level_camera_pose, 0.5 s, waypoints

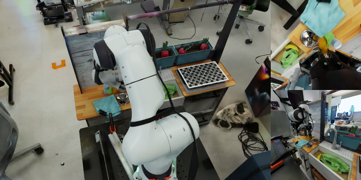R -126 1092 889, -3 99 11, -92 -7 40, 23. Camera 1166, 0 79 62, 100 0 0
R469773472497599511408493540023

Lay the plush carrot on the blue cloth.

R458773453497599514410492542000
